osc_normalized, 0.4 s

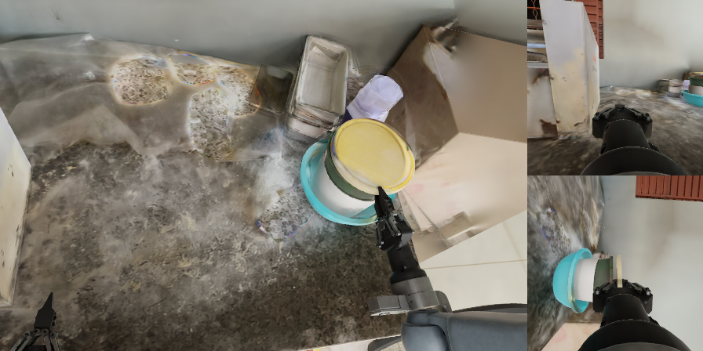R 457 -469 222, 100 4 3, -3 4 100, 14. L 317 165 119, 99 -10 -10, -10 -100 0, 0. Camera 144 0 857, 47 -29 -84, -14 -96 25

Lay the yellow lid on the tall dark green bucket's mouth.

[-0.004, 0.002, -0.064, 0.000, -0.001, 0.001, 0.83, 0.000, 0.000, 0.000, 0.000, 0.000, 0.000, 1.00]
